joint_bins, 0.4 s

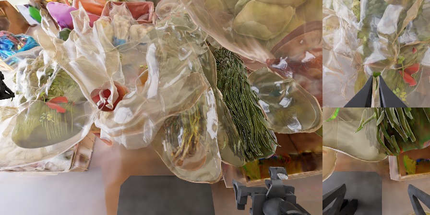R joints 53 8 -6 -129 -11 -1 39, 236 -249 35, 60 0 -80, 0 -100 0, 100. L joints 8 -75 -21 104 79 39 -60, 477 508 162, 32 12 -94, 36 -93 0, 10. Torso joints 39. Base. Camera 219 26 533, 50 0 -87, 0 -100 0

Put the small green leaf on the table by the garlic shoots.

128 128 128 128 128 128 128 253 130 128 128 130 124 129 125 24 128 128 128 128
